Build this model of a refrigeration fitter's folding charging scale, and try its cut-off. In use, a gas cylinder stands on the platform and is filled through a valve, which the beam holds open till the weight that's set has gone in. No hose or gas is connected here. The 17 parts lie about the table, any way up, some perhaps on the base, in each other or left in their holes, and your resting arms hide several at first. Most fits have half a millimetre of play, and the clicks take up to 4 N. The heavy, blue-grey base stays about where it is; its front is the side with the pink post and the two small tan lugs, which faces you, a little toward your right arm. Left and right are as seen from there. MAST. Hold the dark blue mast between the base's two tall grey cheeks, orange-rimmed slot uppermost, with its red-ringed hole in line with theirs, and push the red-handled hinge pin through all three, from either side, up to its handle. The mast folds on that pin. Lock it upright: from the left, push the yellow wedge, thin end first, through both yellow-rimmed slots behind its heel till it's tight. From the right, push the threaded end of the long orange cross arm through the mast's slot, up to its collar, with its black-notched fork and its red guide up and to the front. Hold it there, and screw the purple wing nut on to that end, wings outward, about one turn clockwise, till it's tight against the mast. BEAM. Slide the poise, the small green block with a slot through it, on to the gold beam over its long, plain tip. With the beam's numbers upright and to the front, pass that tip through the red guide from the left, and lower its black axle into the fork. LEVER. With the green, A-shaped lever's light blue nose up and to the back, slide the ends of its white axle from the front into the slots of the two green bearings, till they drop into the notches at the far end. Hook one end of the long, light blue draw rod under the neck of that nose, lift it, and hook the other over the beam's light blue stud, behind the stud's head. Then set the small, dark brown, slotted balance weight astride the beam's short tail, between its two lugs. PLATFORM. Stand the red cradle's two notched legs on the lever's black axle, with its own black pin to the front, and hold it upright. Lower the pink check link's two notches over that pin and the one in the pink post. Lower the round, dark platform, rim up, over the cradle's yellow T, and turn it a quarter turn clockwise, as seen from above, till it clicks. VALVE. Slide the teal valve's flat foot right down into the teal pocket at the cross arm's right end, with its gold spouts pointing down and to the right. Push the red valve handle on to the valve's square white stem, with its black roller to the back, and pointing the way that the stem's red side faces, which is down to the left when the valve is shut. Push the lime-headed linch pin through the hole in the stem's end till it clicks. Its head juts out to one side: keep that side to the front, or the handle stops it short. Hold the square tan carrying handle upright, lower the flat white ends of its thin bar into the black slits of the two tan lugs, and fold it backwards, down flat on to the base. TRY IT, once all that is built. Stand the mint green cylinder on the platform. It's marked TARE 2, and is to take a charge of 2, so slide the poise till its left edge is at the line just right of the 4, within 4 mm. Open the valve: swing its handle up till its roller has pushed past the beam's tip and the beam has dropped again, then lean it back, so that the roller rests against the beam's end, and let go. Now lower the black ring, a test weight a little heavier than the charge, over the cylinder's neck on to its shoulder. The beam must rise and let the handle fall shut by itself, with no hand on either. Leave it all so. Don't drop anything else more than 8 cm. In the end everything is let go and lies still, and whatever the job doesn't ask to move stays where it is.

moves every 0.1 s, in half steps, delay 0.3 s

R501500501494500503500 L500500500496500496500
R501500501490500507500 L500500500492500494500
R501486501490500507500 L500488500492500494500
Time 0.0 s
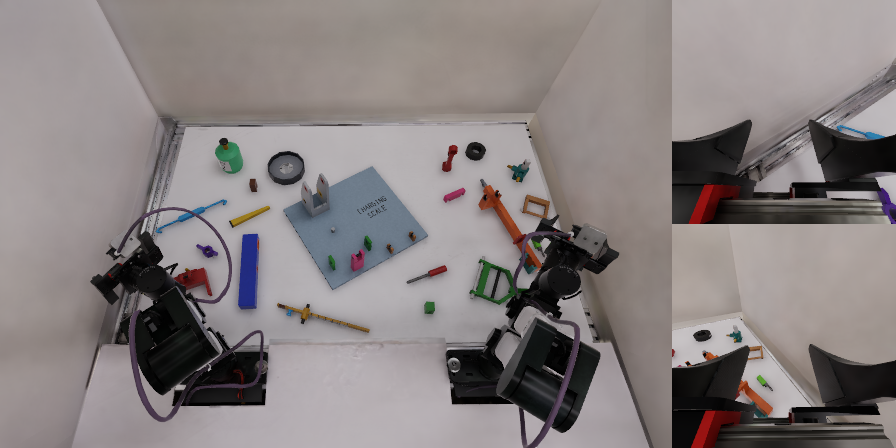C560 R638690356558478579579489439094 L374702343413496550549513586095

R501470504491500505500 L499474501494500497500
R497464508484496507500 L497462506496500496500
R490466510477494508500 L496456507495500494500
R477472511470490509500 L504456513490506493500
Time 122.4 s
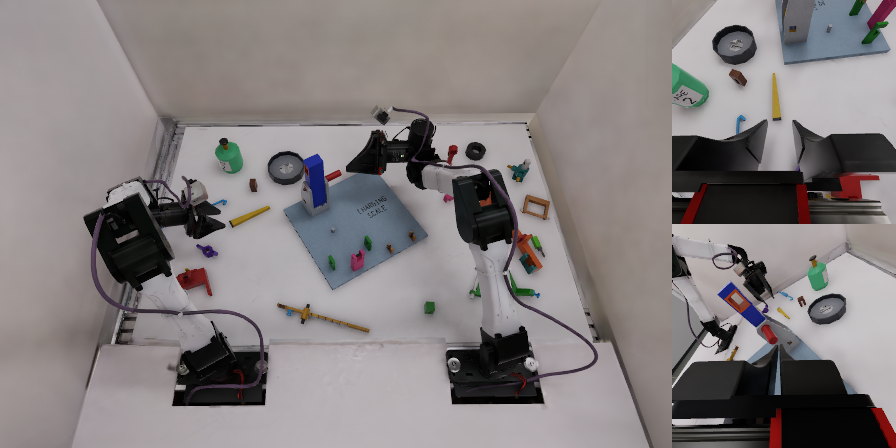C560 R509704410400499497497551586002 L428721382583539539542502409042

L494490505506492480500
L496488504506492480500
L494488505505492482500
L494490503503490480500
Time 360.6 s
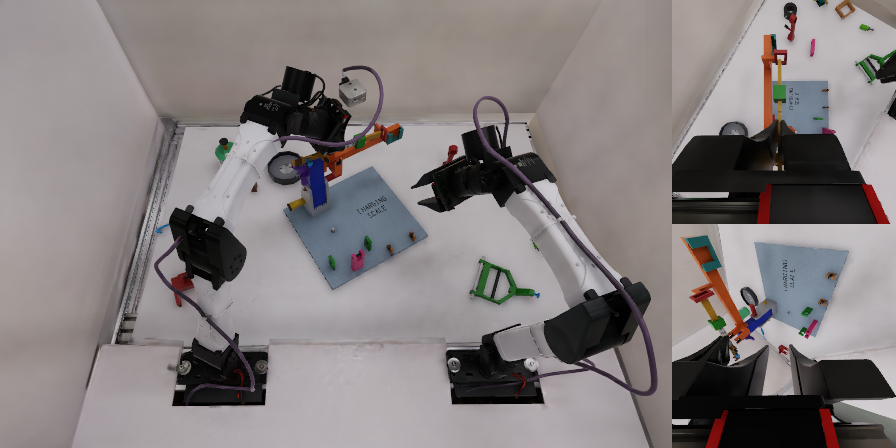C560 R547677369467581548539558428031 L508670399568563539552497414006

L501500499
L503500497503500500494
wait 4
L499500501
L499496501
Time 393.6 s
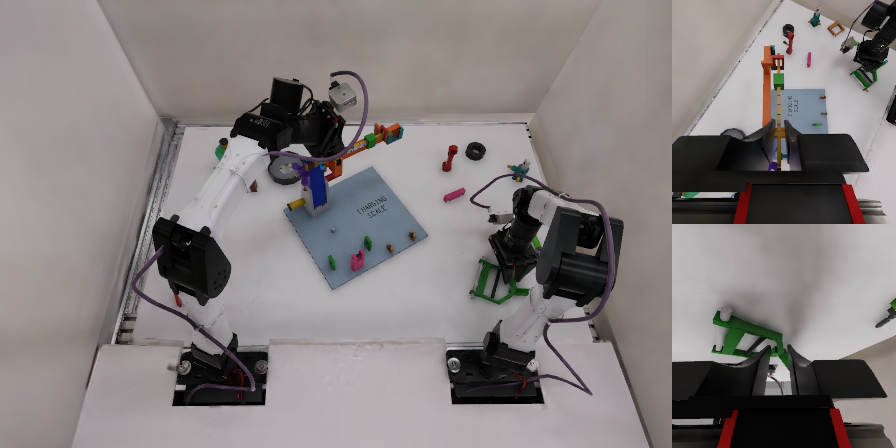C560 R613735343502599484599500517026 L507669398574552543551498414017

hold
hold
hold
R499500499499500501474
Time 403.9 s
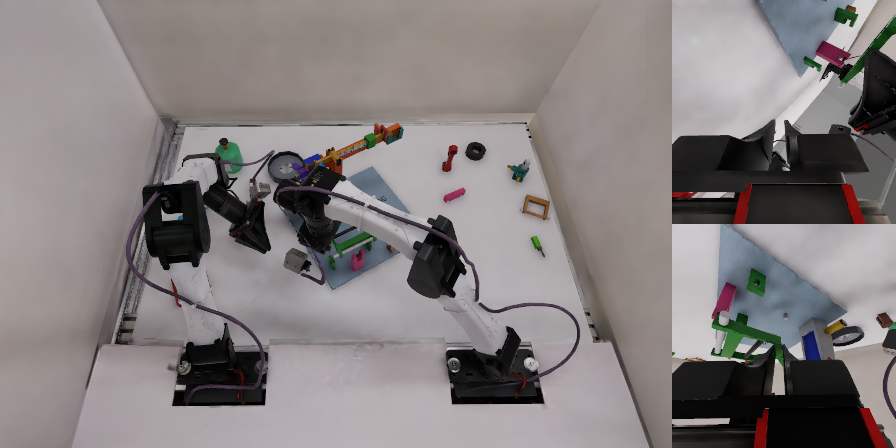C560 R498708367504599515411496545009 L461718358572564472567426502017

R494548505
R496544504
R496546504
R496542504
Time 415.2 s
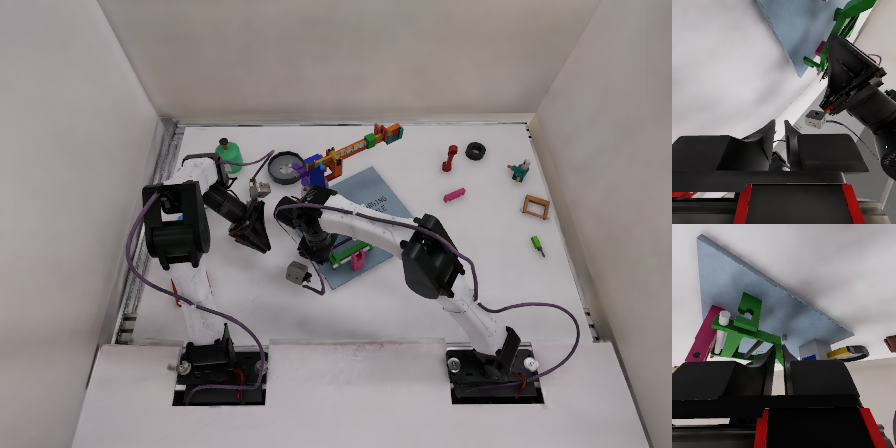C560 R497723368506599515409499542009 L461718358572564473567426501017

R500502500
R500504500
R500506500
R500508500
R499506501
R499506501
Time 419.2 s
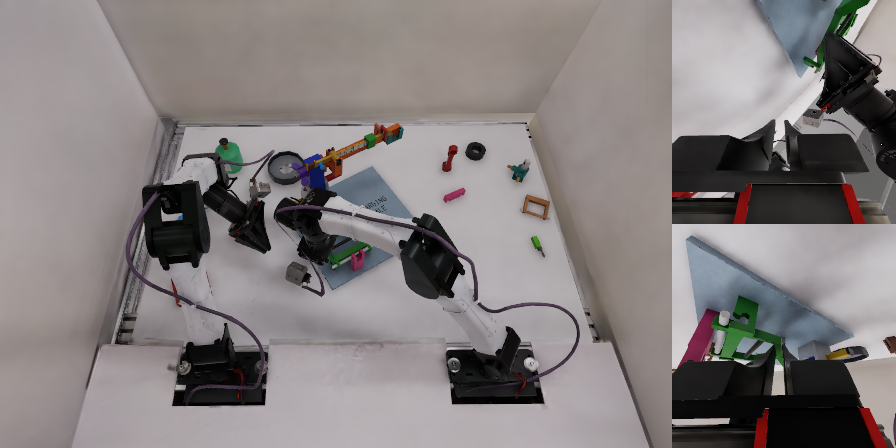C560 R497725368505599516409498542009 L461718358572564473567426501017

R497506500
hold
hold
hold
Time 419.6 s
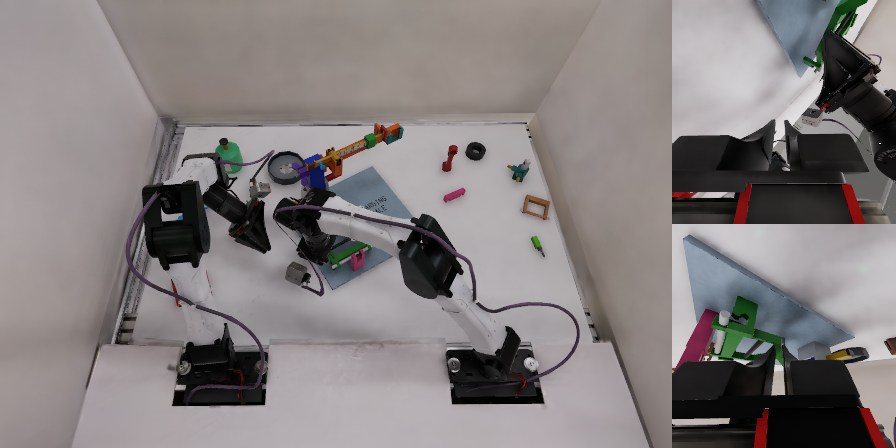C560 R497726368506599516409499542009 L461718358572564473567426501017

R499500501
R497498503
R496498504
R496498507
R497500506
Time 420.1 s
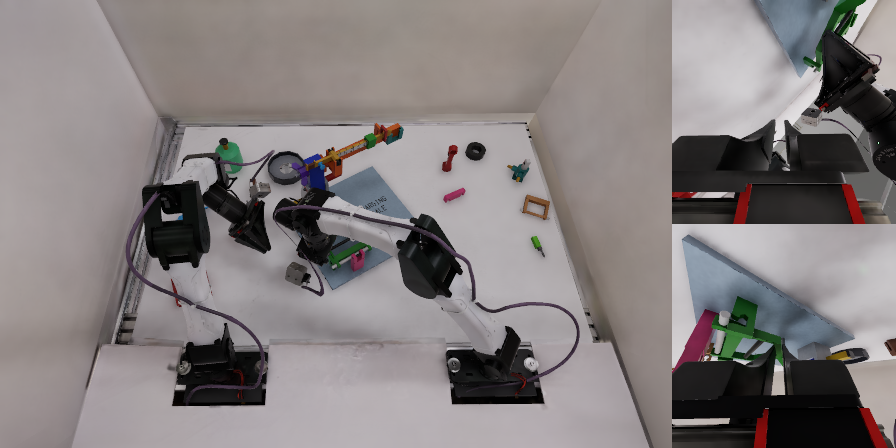C560 R497726368506599516409499541009 L461718358572564473567426501017

R497498506
R497496503
R497496503
R497496503
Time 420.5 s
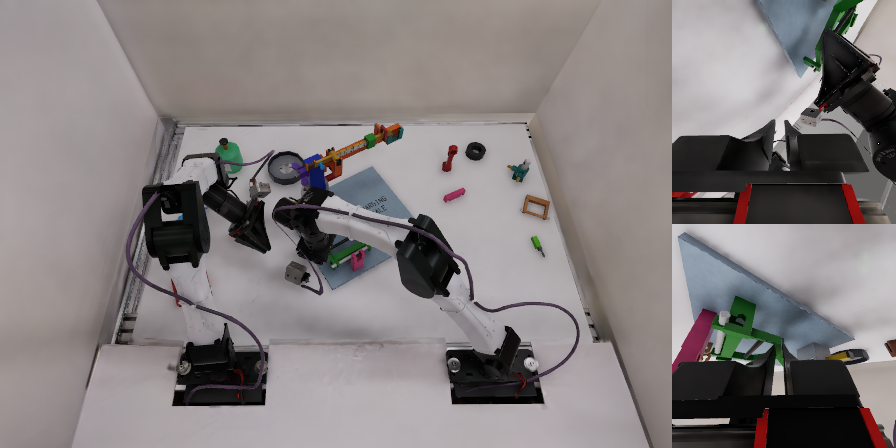C560 R496726369507599515409500541009 L461718358572564473567426501017

R497496503
R497496503
R497496503
R499496501
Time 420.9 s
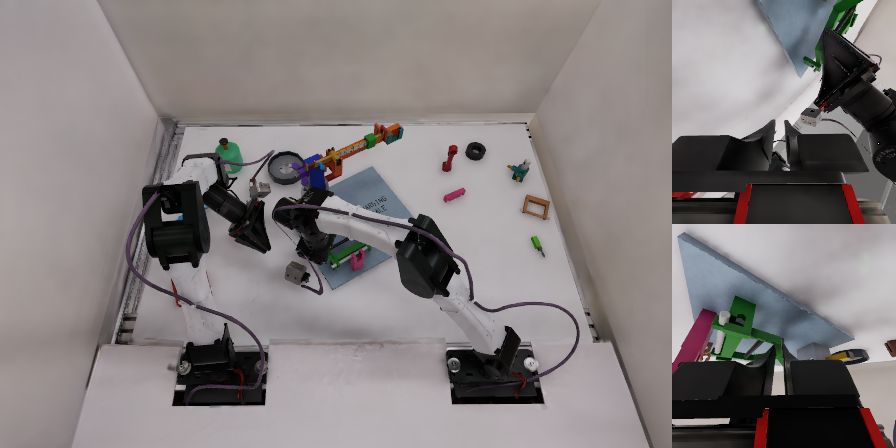C560 R496726369507599515409500541009 L461718358572564473567426501017

hold
hold
R497498503
R497498506
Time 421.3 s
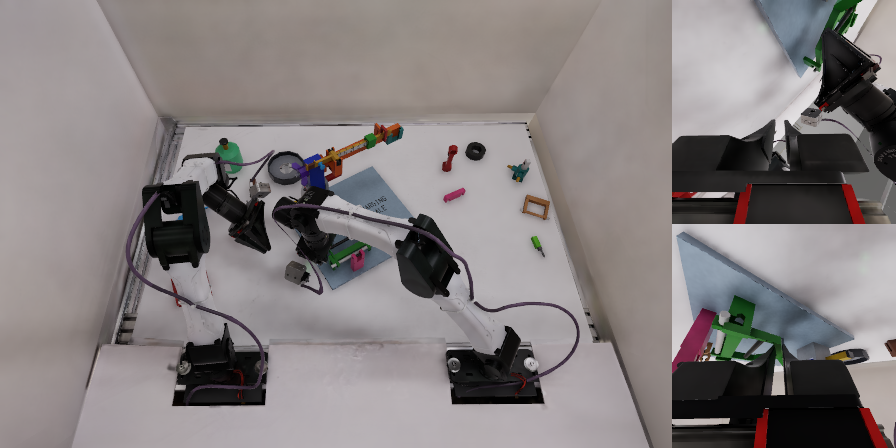C560 R496726369507599515409500542009 L461718358572564473567426501017

R496498507
R494498508
R491498508
R493498510
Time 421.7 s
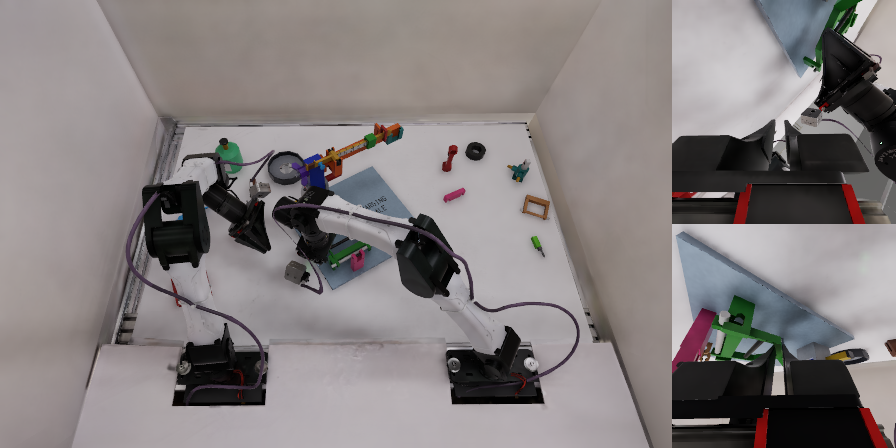C560 R496726369506599515409500542009 L461718358572564473567426501017

R493496510
R496496507
R498498504
R500500503
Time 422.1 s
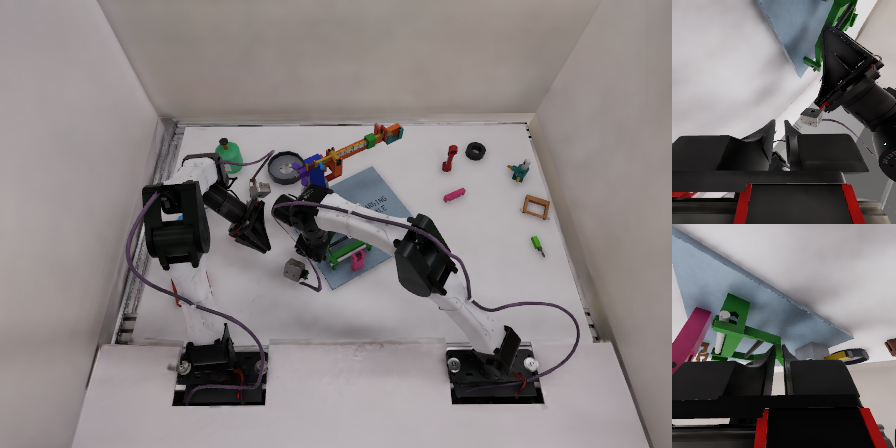C560 R495726371506599515409499542009 L461718358572564473567426501017

R503502500
R501504499497500497492
R501506499
R501506499494500497492
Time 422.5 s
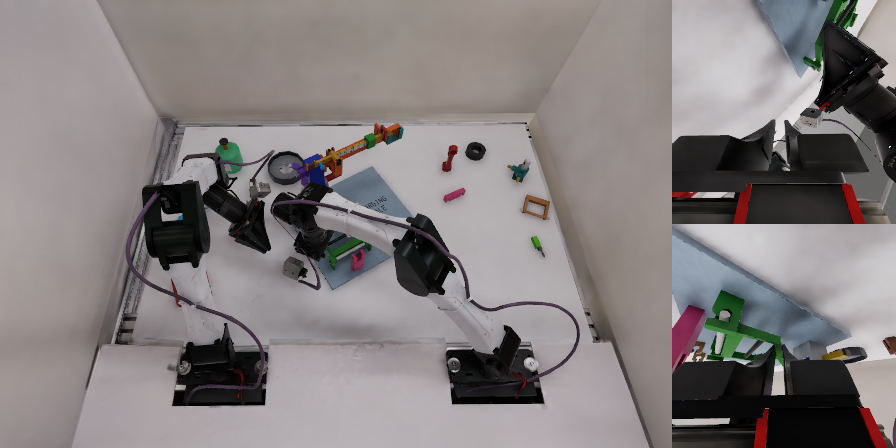C560 R495726372506599515409499542009 L461718358572564473567426501017

R501508499
R501508499
R500508497497500497492
R500508497496500496492
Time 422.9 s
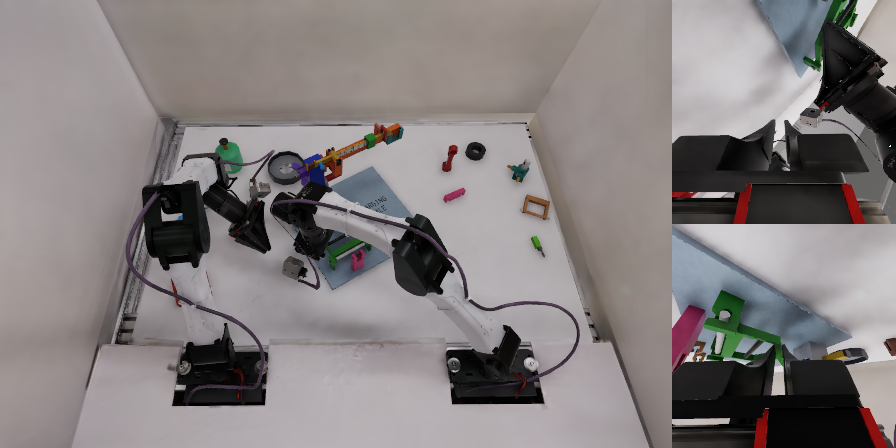C560 R495726372507599514409500542009 L461718358572564473567426501017

R501508499
R501508499
R501506499
R501506499
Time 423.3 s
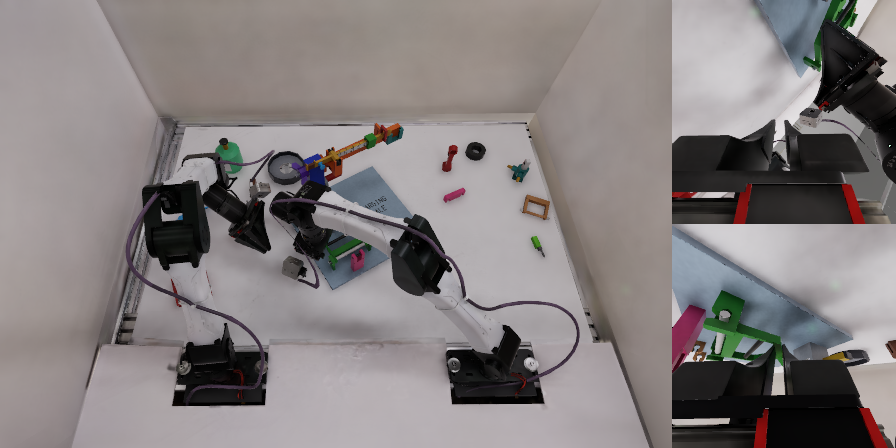C560 R495727372508599512409502542009 L461718358572564473567426501017

R501506499
R501506499
R501506499
R501506499
R500506500
R500504500
hold
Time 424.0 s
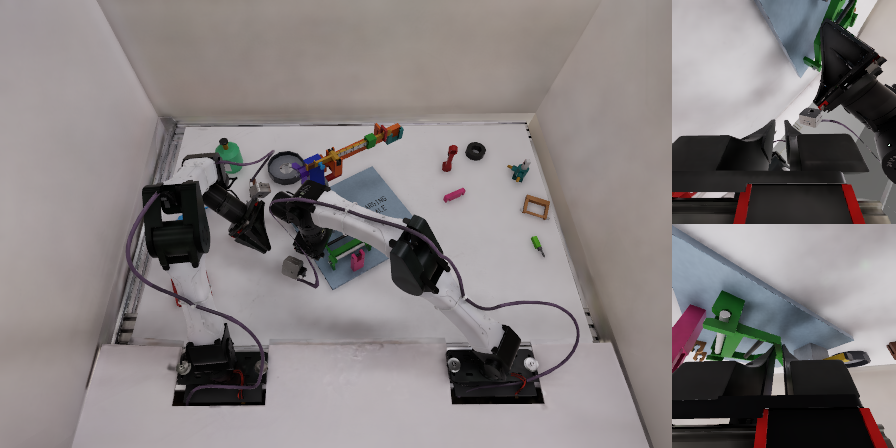C560 R495727372508599512409502542009 L461718358572564473567426501017

hold
R501494499
R500494500
R500494500
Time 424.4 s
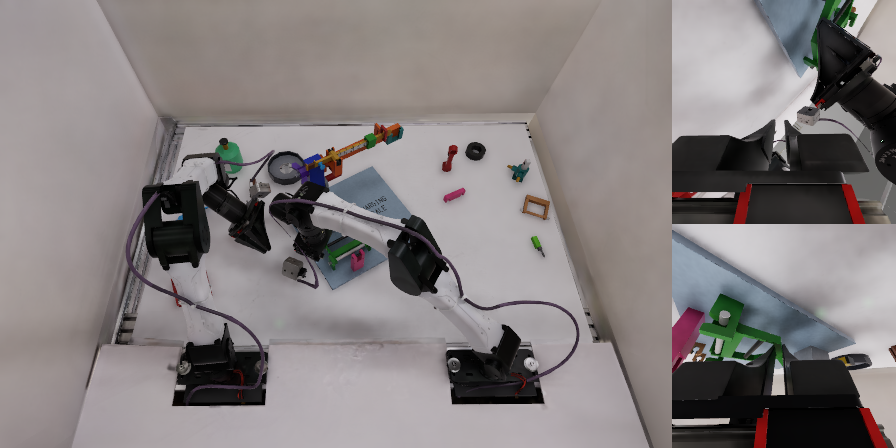C560 R495728372509599512409503542009 L461718358572564473567426501017

R500494500
R500494500
R500494500
R500496500
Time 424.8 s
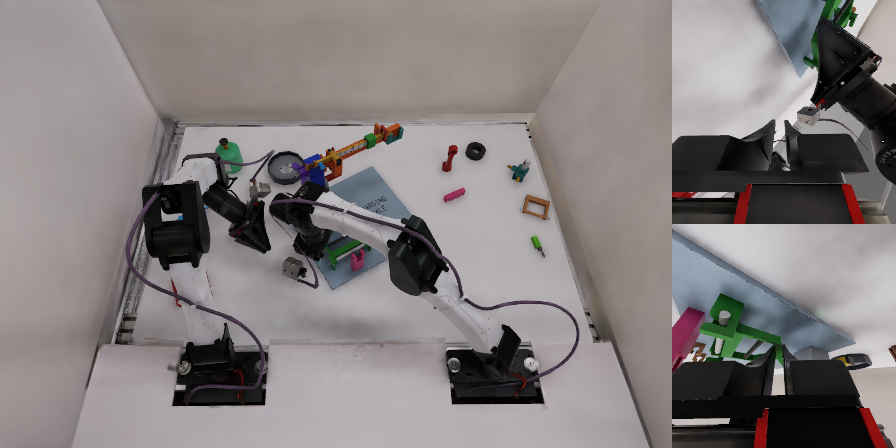C560 R495728372509599512409503542009 L461718358572564473567426501017

R500496500
R500496500
hold
hold
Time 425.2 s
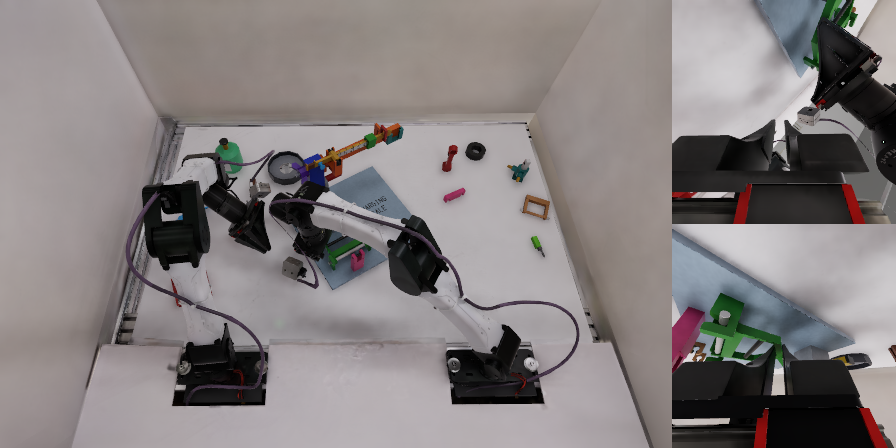C560 R495728372509599512409503542009 L461718358572564473567426501017

hold
hold
R501496499500500500514
R501496499500500500512
R500496500500500500511
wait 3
R499494493
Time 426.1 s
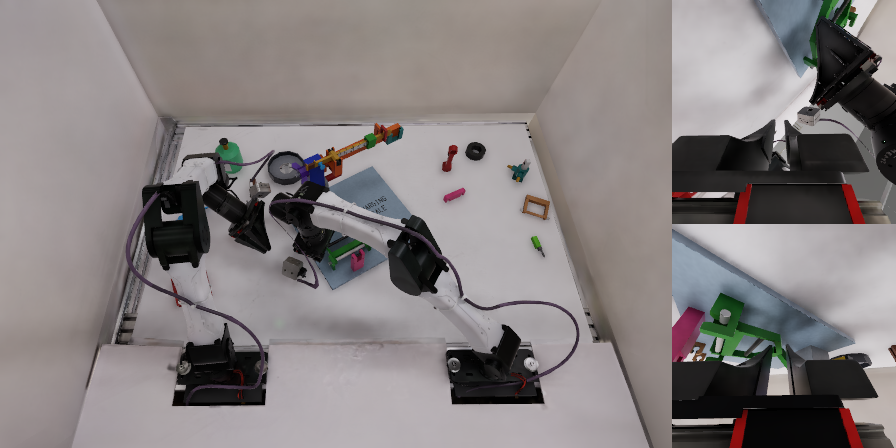C560 R495728372509599512409503542020 L461718358572564473567426501017

R498490486501502499500
R496482479499504499500
R498476472
R487464463
R481460457500500500500
R485468464
R498494472497502494500
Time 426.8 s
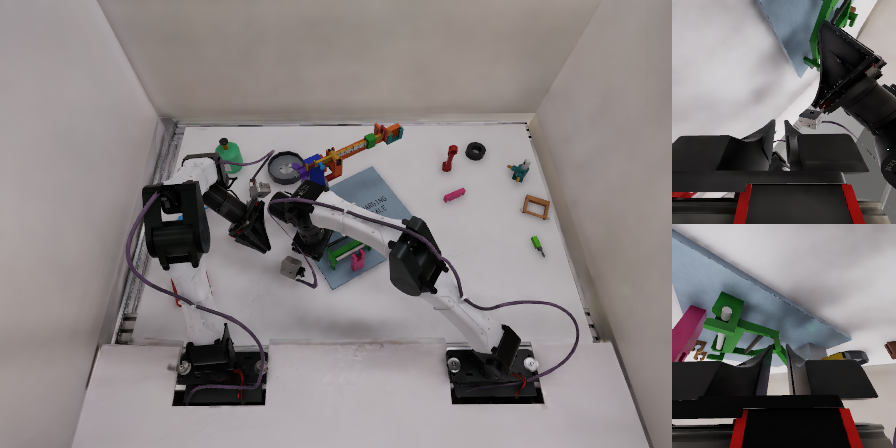C560 R494726371508599512409502542020 L461718358572564473567426501017

R511506479495504491500
R512506489496506493500
R510512490497504494500
R510518490496504493500
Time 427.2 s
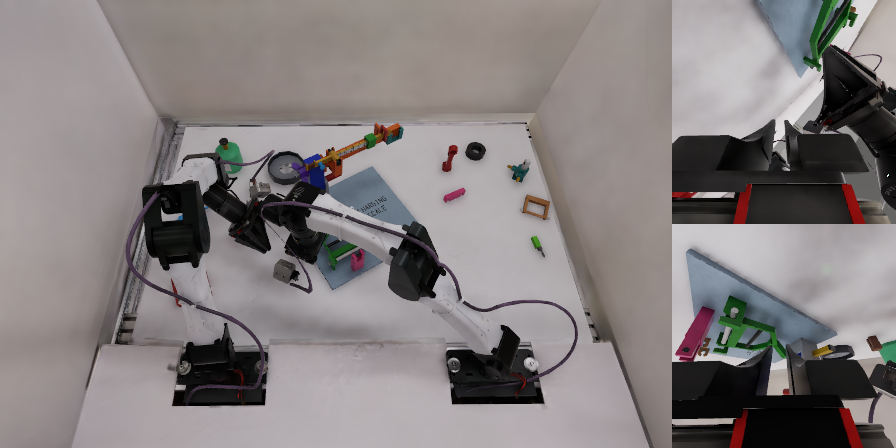C560 R490720367505599514409499540020 L461718358572564473567426501017

R509520492496504493500
R506516492497502494500
R503514494
R500514497
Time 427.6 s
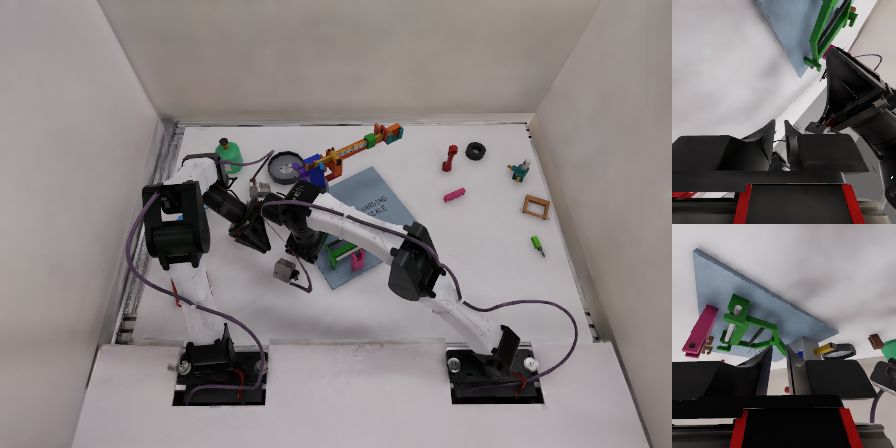C560 R491719367506599513409500542020 L461718358572564473567426501017

R500514497
R500514497
R500508497
hold
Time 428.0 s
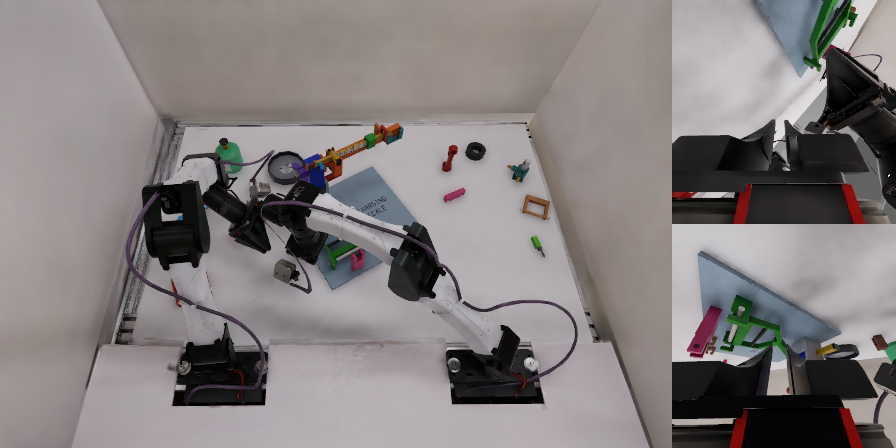C560 R491720366507599513410501543020 L461718358572564473567426501017

hold
hold
hold
R497496503
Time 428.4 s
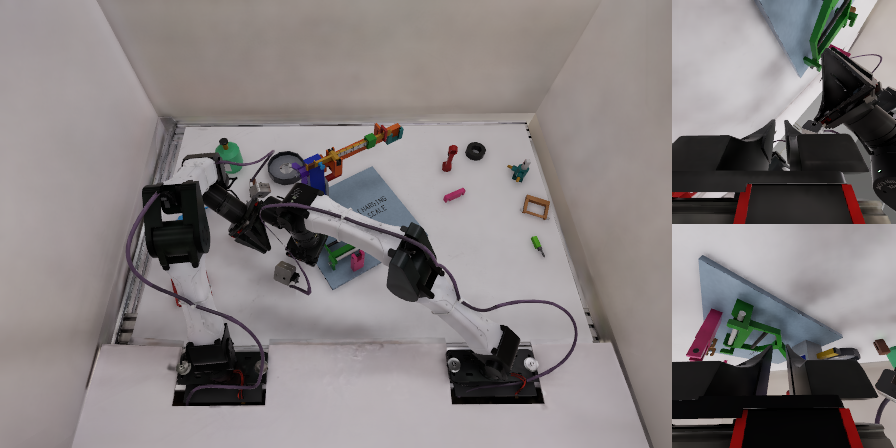C560 R491721366509599512409503542020 L461718358572564473567426501017

R497496503
R497496503
R497496503
R497496503
R497496503
R497496503
R497496503
R497496503 L480504508508512509522
R497496503 L460508513514524517522
R497496503 L441506528523536525516
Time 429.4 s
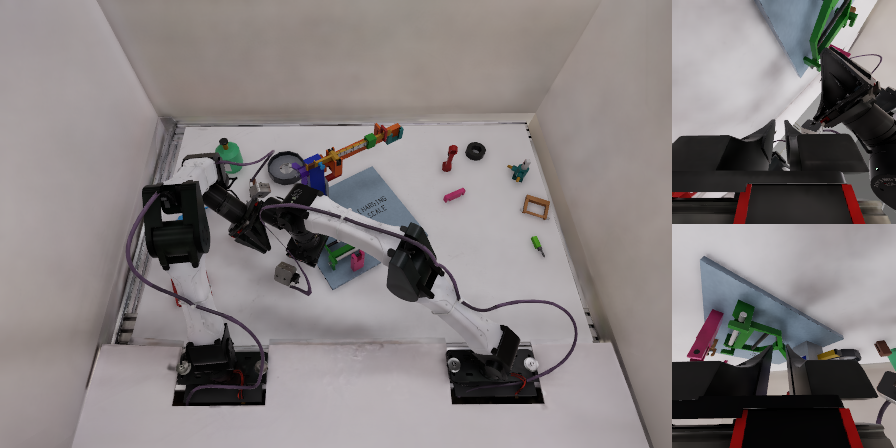C560 R492722366509599512409503542020 L461718358572564473567426501017

R499496501 L430506533525542529500
L423508535523544530500
L418508533519546532500
L417506534519546532500
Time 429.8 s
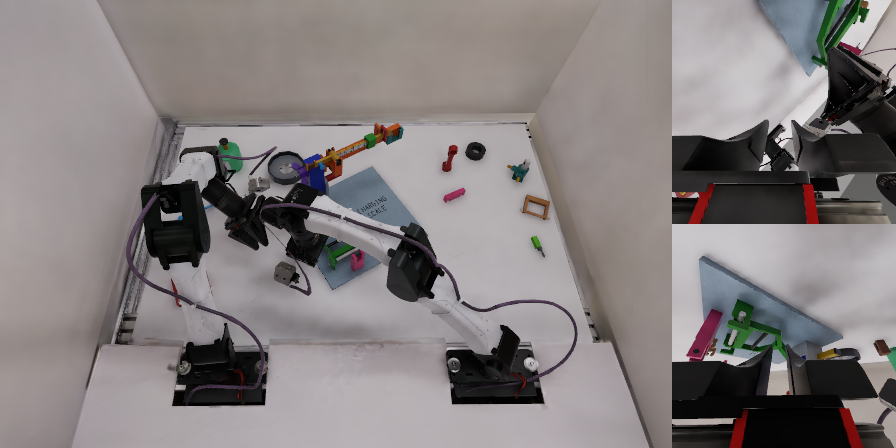C560 R491721366509599512409503542020 L456718362564572473572432488039

L414504537517544533500
L414504537515544533500
L413504538515542533500
L413506538512542533500
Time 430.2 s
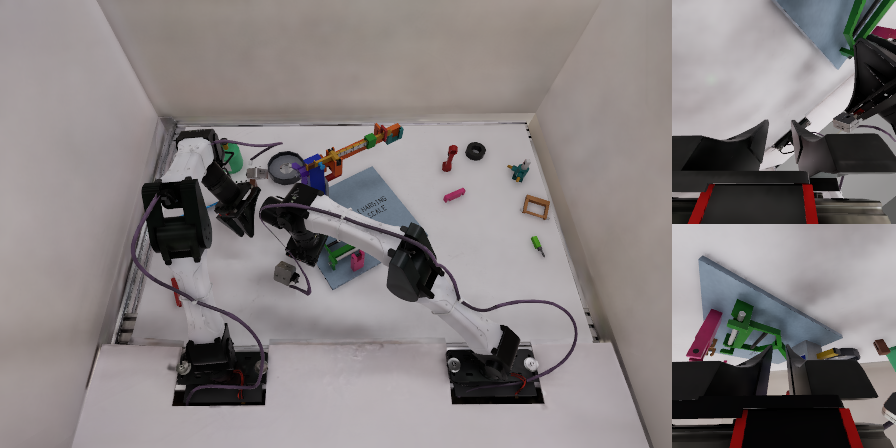C560 R491721366508599512409502542020 L446718370546585474576447464039

L413508538510542534500
L410508544512542536500
L409508547510542537500
L408508551510540537500
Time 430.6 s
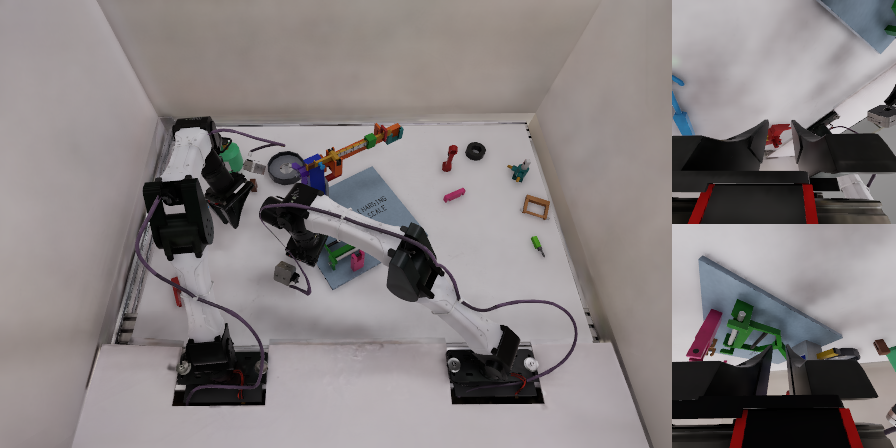C560 R491721366508599512409502542020 L434717378526594477574466442039

L406508558512540539500
L406508558510540540500
L408508557507538540500
L428508549506530533500
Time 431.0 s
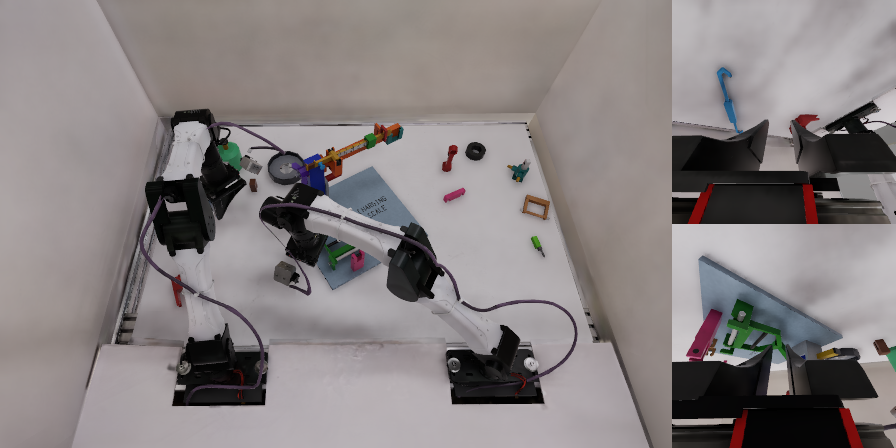C560 R491721366508599512409502542020 L425718384509598481567480429039

L436508549508524529500
L443508545508520526500
L446506548511518523500
L452506545509514521500
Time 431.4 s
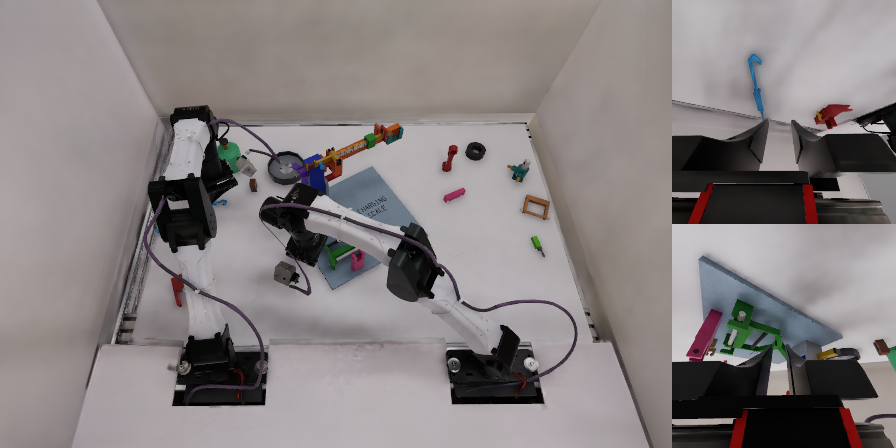C560 R491721366509599512409503542020 L415718391491598484557492418039

L462514533507510516500
L470520523502506511500
L476524512500504508500
L477530505498502507500
